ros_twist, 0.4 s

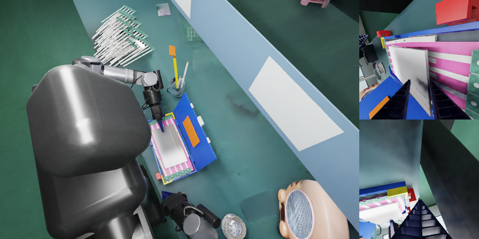R 91 -124 74, -26 59 -77, -96 -6 27, 0. L 223 172 59, -18 -73 -65, 16 63 -76, 36. Camera 142 -192 969, 19 37 -91, 89 -46 0

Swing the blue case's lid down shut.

right_twist: {linear: {x: 0.000, y: 0.000, z: 0.000}, angular: {x: 0.00, y: 0.00, z: 0.00}}
right_gripper: {position: 0.000}
left_twist: {linear: {x: 0.012, y: 0.075, z: 0.095}, angular: {x: -0.01, y: -0.01, z: 0.00}}
left_gripper: {position: 0.036}
